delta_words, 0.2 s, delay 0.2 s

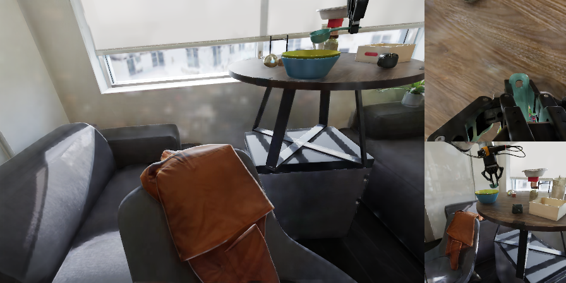R 440 25 735, 17 98 13, -29 18 -94, 22. Camera 160, -3 47 88, 100 7 0

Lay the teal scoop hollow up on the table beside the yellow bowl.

R right 33 down 44 away 18 tipnear 1 cw 25 tipleft 12 close 22
